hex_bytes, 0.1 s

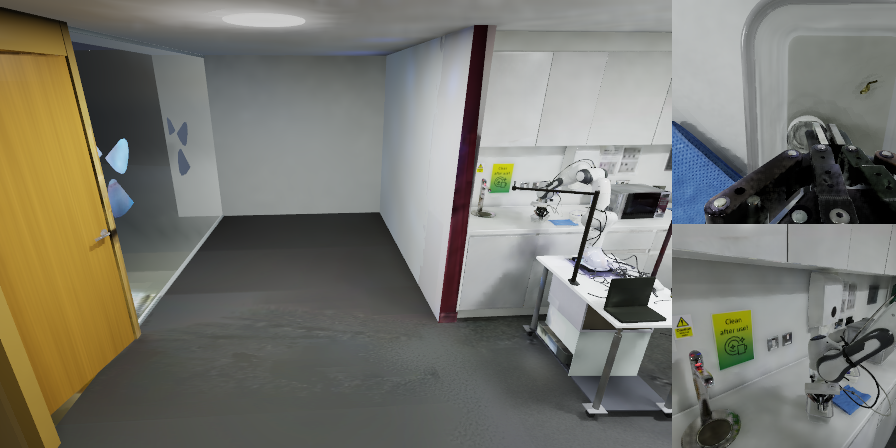R 1793 1125 2982, 7 99 -8, -63 11 77, 6. Camera 1141, 0 36 93, 100 0 0

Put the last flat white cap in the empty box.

8008067D4800800800FFF
